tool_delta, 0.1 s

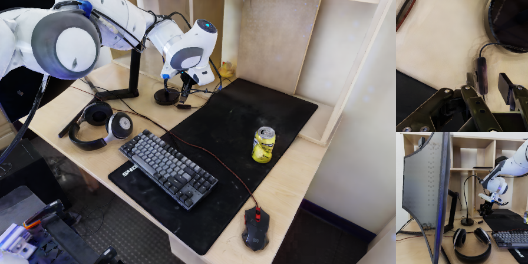R -70 565 871, -28 92 28, 19 -23 95, 36. Camera 638, -1 66 75, 100 2 0

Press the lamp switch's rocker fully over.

R497502529499499498499
